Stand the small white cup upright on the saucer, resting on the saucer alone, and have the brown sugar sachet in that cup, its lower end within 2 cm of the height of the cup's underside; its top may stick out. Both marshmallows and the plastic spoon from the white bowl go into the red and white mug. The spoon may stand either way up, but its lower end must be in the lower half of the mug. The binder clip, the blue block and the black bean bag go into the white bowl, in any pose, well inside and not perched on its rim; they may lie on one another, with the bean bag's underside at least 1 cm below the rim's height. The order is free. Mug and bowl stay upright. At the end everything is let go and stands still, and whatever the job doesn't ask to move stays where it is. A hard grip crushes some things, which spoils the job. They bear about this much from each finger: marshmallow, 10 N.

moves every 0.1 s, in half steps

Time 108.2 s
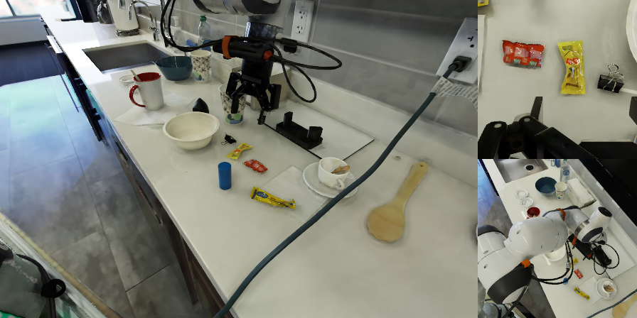C540 R503582385482596477425502567084e440463323

R461500533513536494500
R470500526510526497500
R473498522510522497500
R476498521510520497500
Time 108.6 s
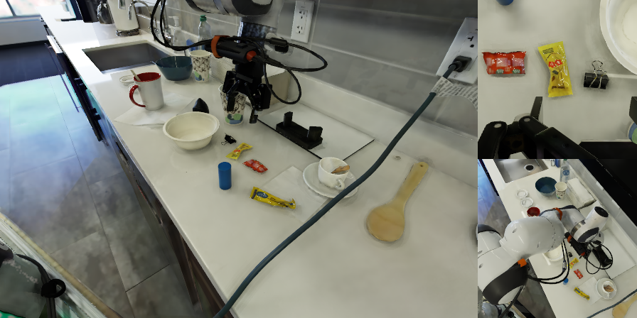C540 R499583388482597481435503576084e438462322

R477498524510520497500
R477498524510520497500
R477498524510520497500
R477498524510520497500
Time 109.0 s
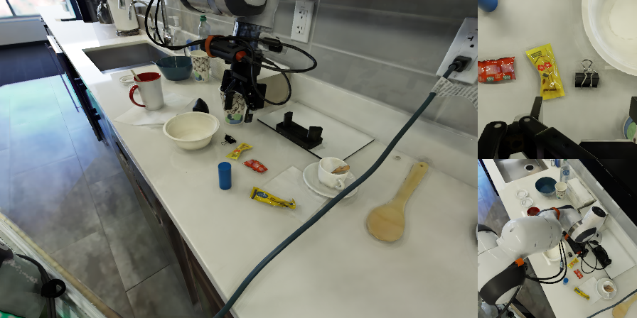C540 R497583390483597484441503581084e437461322

R481498519509516499500
R487498514507510498500
R492496512506506500500
R494496511506506500500
